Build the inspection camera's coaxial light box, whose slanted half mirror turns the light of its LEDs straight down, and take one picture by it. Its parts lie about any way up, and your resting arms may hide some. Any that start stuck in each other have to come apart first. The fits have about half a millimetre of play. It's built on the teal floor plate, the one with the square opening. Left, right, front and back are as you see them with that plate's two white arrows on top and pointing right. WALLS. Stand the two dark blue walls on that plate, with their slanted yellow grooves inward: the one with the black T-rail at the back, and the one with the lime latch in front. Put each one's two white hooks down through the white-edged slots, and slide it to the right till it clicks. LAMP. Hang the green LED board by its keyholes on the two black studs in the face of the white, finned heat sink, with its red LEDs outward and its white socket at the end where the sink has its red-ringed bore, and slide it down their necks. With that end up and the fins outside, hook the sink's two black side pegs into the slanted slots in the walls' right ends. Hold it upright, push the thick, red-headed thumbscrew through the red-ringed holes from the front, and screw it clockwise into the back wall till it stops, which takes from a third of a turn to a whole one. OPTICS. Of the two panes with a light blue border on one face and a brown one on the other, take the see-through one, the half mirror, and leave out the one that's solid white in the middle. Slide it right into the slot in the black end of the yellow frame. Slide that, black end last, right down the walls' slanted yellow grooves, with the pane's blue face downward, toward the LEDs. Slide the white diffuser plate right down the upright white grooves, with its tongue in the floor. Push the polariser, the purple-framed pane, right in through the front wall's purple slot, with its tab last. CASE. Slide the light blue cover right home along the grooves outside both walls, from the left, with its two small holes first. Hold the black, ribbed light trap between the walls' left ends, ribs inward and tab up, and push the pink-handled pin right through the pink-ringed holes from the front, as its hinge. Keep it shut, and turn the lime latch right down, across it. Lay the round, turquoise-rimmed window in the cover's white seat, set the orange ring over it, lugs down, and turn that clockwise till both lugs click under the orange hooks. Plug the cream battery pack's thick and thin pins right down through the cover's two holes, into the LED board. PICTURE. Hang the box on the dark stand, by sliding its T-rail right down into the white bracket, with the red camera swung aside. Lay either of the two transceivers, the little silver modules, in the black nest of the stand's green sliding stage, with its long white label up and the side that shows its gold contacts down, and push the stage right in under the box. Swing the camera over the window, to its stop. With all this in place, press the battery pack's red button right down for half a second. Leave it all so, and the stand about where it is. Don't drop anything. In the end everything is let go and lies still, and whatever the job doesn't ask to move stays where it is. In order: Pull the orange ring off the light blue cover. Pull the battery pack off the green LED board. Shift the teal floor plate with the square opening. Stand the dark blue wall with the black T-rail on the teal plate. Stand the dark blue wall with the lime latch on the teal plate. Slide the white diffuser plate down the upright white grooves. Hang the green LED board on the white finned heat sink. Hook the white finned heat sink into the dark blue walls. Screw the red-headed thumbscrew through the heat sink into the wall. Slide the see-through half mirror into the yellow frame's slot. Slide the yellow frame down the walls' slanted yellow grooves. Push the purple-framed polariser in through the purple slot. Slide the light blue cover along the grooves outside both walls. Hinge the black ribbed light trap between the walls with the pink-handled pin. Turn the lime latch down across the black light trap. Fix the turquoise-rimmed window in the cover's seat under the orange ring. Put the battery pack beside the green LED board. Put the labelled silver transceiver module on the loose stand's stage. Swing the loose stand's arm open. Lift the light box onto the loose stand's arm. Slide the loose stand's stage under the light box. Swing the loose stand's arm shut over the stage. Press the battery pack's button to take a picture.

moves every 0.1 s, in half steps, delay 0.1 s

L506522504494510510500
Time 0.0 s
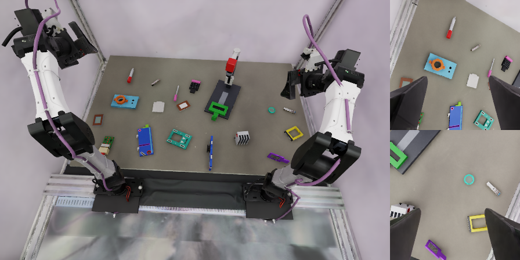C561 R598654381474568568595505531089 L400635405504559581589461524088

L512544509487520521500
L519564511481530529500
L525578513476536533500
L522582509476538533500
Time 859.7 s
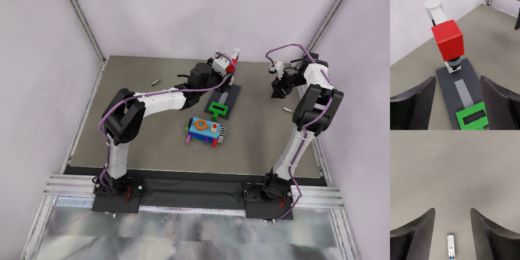C561 R602695412452579537548489587049 L536663411566514574573510433064

R562540451474494493500 L520468537509476470500
R551540442472494495500 L515474527507482476500
R537536442474492497500 L511478522507486480500
R532530446474492497500 L509480518507490484500
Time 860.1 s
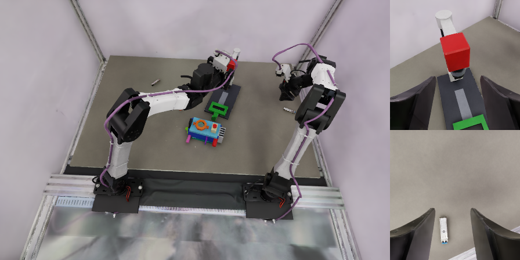C561 R612699410455583532547491588049 L537661413561509578578505438064

R530530451476492499500 L511482516507492486500
R526528449476494499500 L513486515505494488500
R518526451478494501500 L511490512504494490500
R514524453478496501500 L508492508504496494500
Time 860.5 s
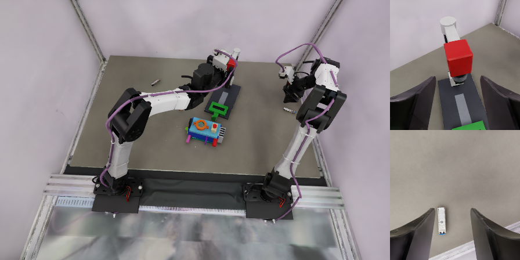C561 R617701408456585529545493589049 L538660415559504580580503440064

R512522455480496501500 L502494504
R512522457480496503500 L500492502
R514522457478496503500 L500496500
R510520459480498503500
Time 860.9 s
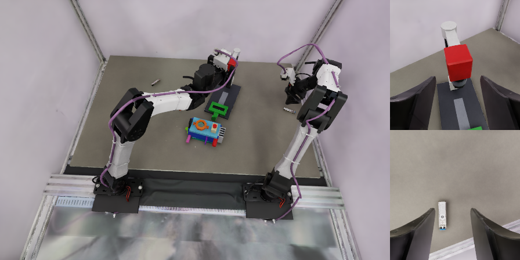C561 R619702407456586527544494590049 L538658416558502581581502442064

R502520460480498503500
R494518458480498505500 L500504498
R492516460482498505500
R492516462482498505500 L500504500
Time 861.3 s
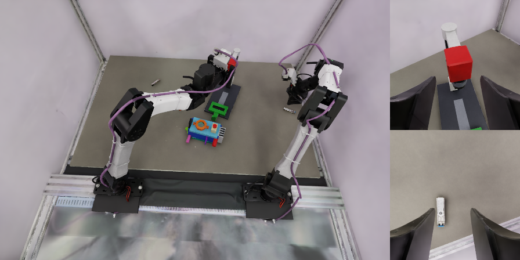C561 R621702407456586526543495590049 L538658416558502581581502442064

R494516462482498505500 L500504500
R494516464484500505500
R497514472486500503500
R497510482492500502500
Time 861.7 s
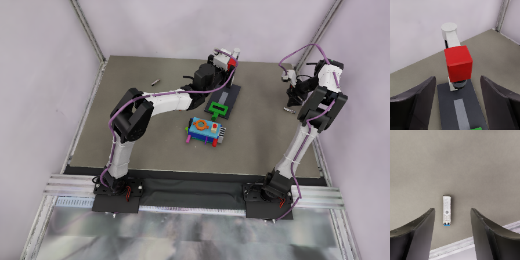C561 R621703404455587522543500590049 L538658416558502581581502442064

R495508488494500502500
R496506494
R496506496
R498504498
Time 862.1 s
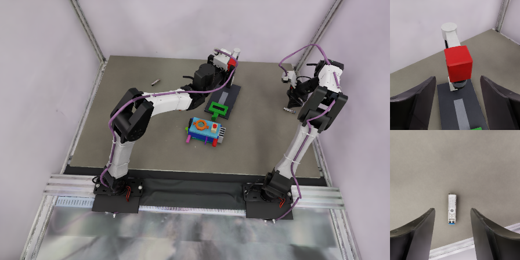C561 R620703402455587519543502590049 L538658416558502581581502442064

hold
hold
hold
hold
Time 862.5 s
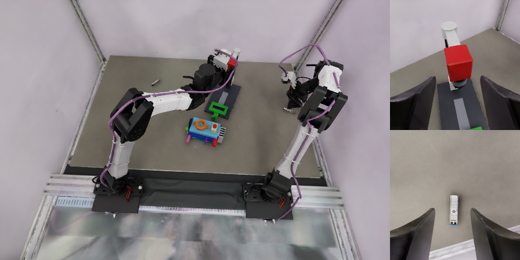C561 R620704402454587519543503590049 L538659416558502581581502442064

hold
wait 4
R502516502502502500487
R504532502502504500487
R506542502502506500490
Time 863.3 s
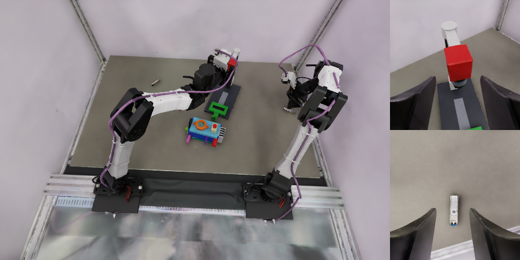C561 R620706401454587518543504590037 L538659416558502581581502442064

R510534508504506498500
R513518513506506496500
R511512514506506496500
R506514510504504498500
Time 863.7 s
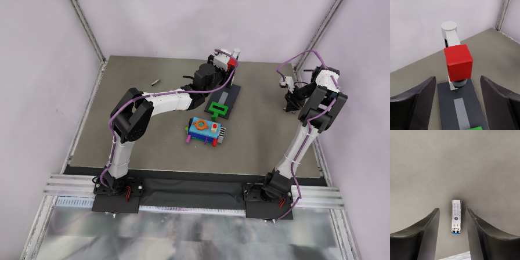C561 R620711401454587519544503590037 L538659416558502581581502442064

R504516506
R504516506
R504518506
R504518504
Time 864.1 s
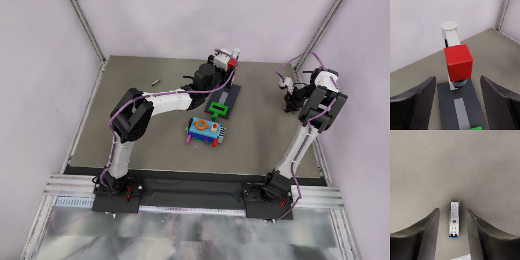C561 R620713401455587519544503590037 L538659416558502581581502442064

R504514504
R504510504
R504506504
R502504504
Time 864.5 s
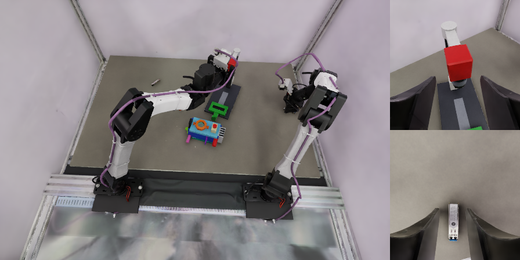C561 R621715401455587520544502590037 L538659416558502581581502442064

R502504502
R502504502
R502504502
hold
hold
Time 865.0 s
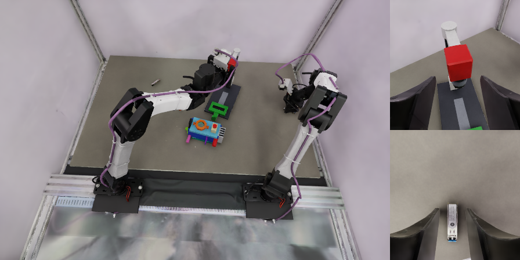C561 R621715402455587520545502589037 L538659416558502581581502442064

hold
hold
R500500500500500500464
R500500500500500500464
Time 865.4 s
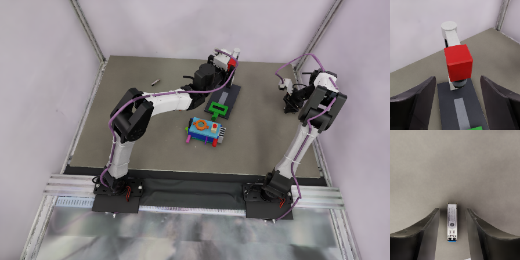C561 R621715402455587520545502589025 L538659416558502581581502442064

R500500500500500500476
R500500500500500500489
R500500500500500500489
R500500500500500500489
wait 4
L511500514
L523502529500502498500
